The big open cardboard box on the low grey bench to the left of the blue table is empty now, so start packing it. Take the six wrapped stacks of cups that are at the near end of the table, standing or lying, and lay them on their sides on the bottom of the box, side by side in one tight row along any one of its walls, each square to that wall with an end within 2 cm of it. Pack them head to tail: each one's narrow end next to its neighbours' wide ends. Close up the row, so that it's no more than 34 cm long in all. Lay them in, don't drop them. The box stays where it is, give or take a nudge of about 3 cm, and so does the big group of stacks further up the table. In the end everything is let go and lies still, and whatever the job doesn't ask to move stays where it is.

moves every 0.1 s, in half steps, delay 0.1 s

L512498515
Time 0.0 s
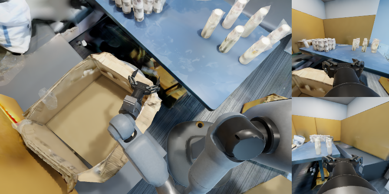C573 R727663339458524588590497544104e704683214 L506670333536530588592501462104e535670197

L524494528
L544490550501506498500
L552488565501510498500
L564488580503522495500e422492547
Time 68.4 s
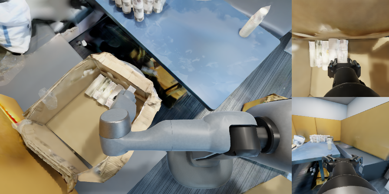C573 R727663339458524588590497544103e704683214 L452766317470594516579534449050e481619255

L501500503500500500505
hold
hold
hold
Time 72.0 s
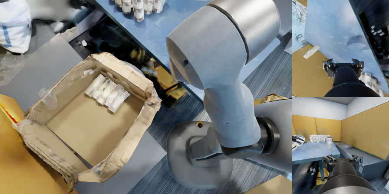C573 R727663339458524588590497544103e704683214 L562675371529563572409542500102e524545282

L591480551518546505500
L591478551521546504500
L588482547522546505500
L590482548523546503500e493538557
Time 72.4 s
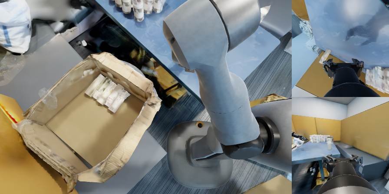C573 R727663339458524588590497544103e704683214 L582670380552555566414535538102e523550291

L586484547526544502500e486546558
L586482547530544499500
L591486547530542502500
L593488547530538507500
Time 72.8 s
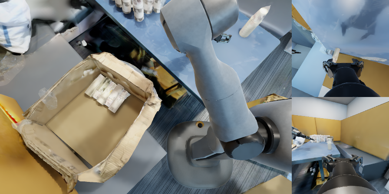C573 R727663339458524588590497544103e704683214 L601666388572543555432523570102e524558304

L601490545529534510500e518540557
L602494546526528511500e515542550
L589498546520516506500
L580508537512510506500
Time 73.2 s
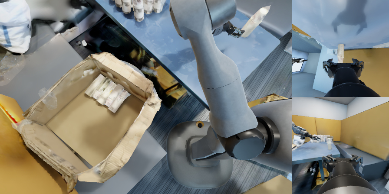C573 R727663339458524588590497544103e704683214 L622664397580538546449504586102e529565315

L559518526504504505500e518530534
L544520520e497538528
L519516512
L507506504
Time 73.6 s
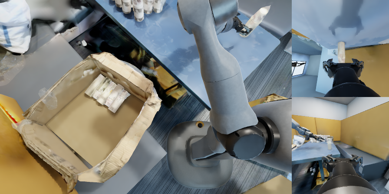C573 R727663339458524588590497544103e704683214 L633667402581539545452499588102e533569322

hold
L501504498
L502504496
L501504498
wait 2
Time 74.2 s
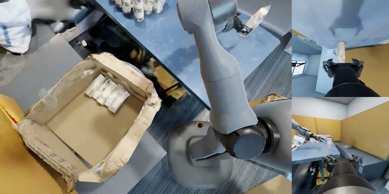C573 R727663339458524588590497544103e704683214 L633668402581539545452499588102e534571323

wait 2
L513512505
L528524512
L540538518501500498495
L543546522501500498495e508558538
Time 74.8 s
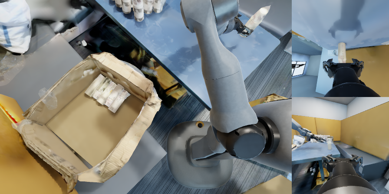C573 R727663339458524588590497544103e704683214 L637672403581539544452499588102e536573326

L543540522500500500483e500560531
L540522527501498498486
L534512526501498498484
L527510518500500500491
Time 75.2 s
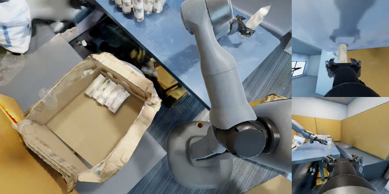C573 R727663339458524588590497544103e704683214 L646679407581539544453499588086e539583332

L511504513500498500460e488524505
L504498506500498500462e475522501
L495498504499498497473
L499498502501500498491
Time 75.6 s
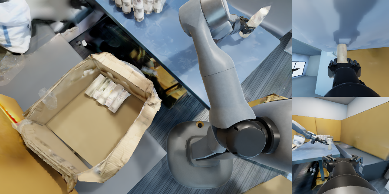C573 R727663339458524588590497544103e704683214 L649680409581539544452499588051e538587333

L499498502500500500492
L497498501500500500492
L496484500500500500460e481500493
L492472498500500500460e477494488
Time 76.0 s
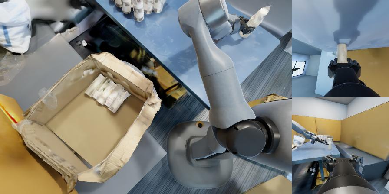C573 R727663339458524588590497544103e704683214 L648680409581539544452499588050e537586333

L492452498501500498460
L492442494
L489442495
L490448493
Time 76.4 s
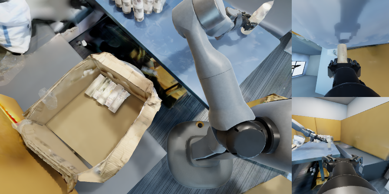C573 R727663339458524588590497544103e704683214 L646671408581539544452499588050e533583330

L496470495
L502488496
hold
hold
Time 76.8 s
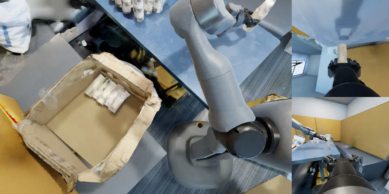C573 R727663339458524588590497544103e704683214 L645666407581538544452499588050e531579327

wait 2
L487488495
L471476490499498502490
L442478482498496504490
L422486471497496505490
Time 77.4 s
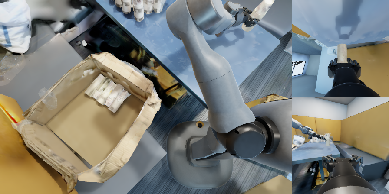C573 R727663339458524588590497544103e704683214 L641663406580539545451499587050e527577323

L397500460492490512490
L387502453488488514490
L383506447486486515490
L382510446484482514490
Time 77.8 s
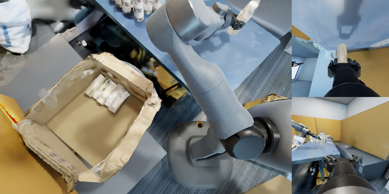C573 R727663339458524588590497544103e704683214 L619663399573549548445500583050e516571309

L386510446478478511490
L388512447474476507490
L394510448471472503490e445506411
L394510448470470502490e447514410
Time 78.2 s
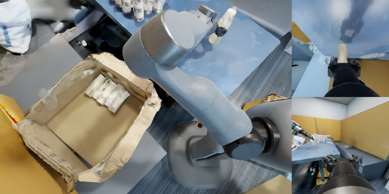C573 R727663339458524588590497544103e704683214 L594666388560563549431510572050e505567291

L400508449470468498490
L401508452468464497490
L405510449469462495490
L408506451471462494490
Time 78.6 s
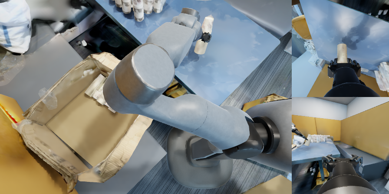C573 R727663339458524588590497544103e704683214 L573669377549574546416526547050e497569274

L409510449470460493490
L408508451471460494490
L406510447471458496490
L405510444472458497490e543440459
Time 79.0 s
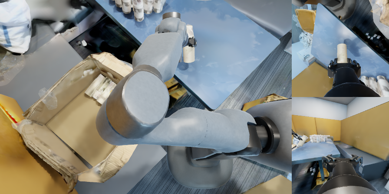C573 R727663339458524588590497544103e704683214 L554671367539582541408537513050e496567260

L403510444474458498490e552434468
L402512441474458498490
L400514440477458497490
L399514439477456497490
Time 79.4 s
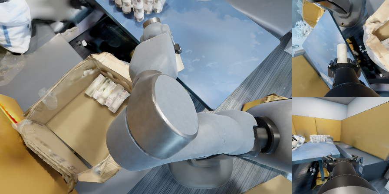C573 R727663339458524588590497544103e704683214 L534674355530589535411539477050e505556254

L400516437479456498490e550454499
L400516437480456499490e547458504
L400520433480454499490
L401524431482454500490
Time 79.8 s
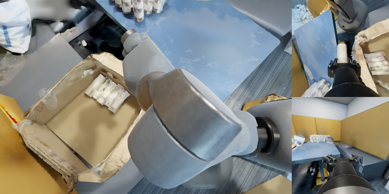C573 R727663339458524588590497544103e704683214 L514677342522593530425536444050e513549252

L401528431485456499490
L401530431487456500490
L402534432489454499490
L404538433491452500490
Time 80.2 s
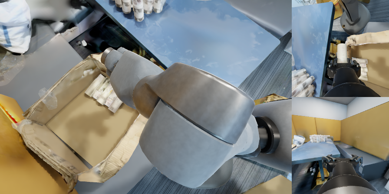C573 R727663339458524588590497544103e704683214 L495683328515595526449530420050e515547254

L410550434494452499490
L416558437496452498490e464530491
L425568446502450496490e454540485
L432574456505450494490
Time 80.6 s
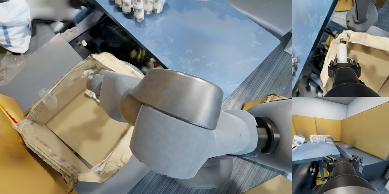C573 R727663339458524588590497544103e704683214 L476694315507596527481528406050e510551255

L448586465508450493490
L456592473508450493490
L474600485510450489490
L479600494513450489490
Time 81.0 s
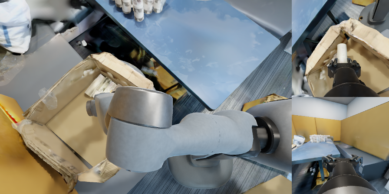C573 R727663339458524588590497544103e704683214 L466713310501594535519534408050e499563254

L491602500513452484490
L493600505511454483490
L499598511510456480490
L503596513510458480490
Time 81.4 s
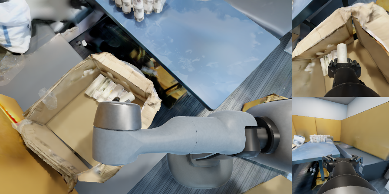C573 R727663339458524588590497544103e704683214 L465734310498590543554537425050e489581253

L503590515508464484490
L505586516506470485490
L504576518504478488490
L504570513500484491490
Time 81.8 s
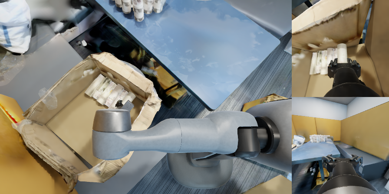C573 R727663339458524588590497544103e704683214 L467753313499588547576532443050e483599254

L503556513500490496490
L499546515
L491530513
L487518511
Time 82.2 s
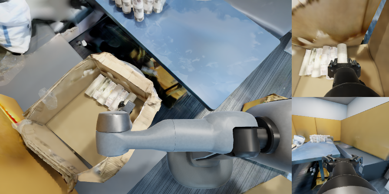C573 R727663339458524588590497544103e704683214 L469764315499588547580529448050e481611255

L487506507
L495502502
hold
hold
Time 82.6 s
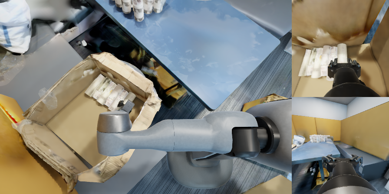C573 R727663339458524588590497544103e704683214 L467766317498588548580530448050e481613255

L498502499500500500514
L498502499500500500507
L500500500500500500505
hold
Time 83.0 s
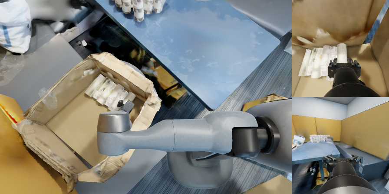C573 R727663339458524588590497544103e704683214 L467766317498588548580530448057e481613255

hold
hold
L498482490
L497464480
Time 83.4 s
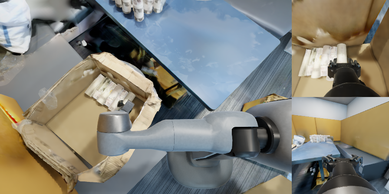C573 R727663339458524588590497544103e704683214 L467765316499588548580530448057e481612255

L490438468
L489424461
L475404456498500499519
L471392451498500499520
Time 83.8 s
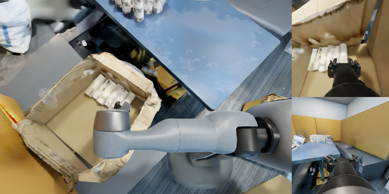C573 R727663339458524588590497544103e704683214 L464751310498588548580530448059e483598254

L462382456499500502532
L465384455498500499522e542398510
L466384465500500500522e544408507
L465388467499500502513
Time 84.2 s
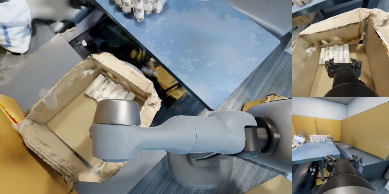C573 R727663339458524588590497544103e704683214 L456727301499588548580530448093e490577254

L477402479500500500507
L481412488
L491432495e533460458
L495446497e526472448
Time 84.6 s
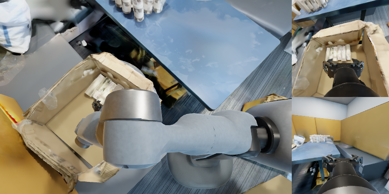C573 R727663339458524588590497544103e704683214 L452709297499588547580529447102e498563254

L503472504
L499492502
L502502501
hold
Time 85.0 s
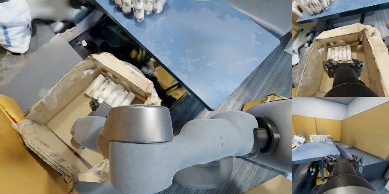C573 R727663339458524588590497544103e704683214 L451702297498588547580530448102e502560247

hold
hold
hold
hold
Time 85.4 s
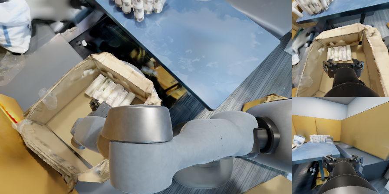C573 R727663339458524588590497544103e704683214 L451702297498588547580530448102e502560247

hold
hold
hold
hold
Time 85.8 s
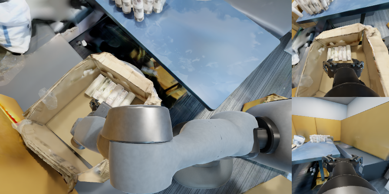C573 R727663339458524588590497544103e704683214 L451702297498588547580530448102e502560247

hold
hold
hold
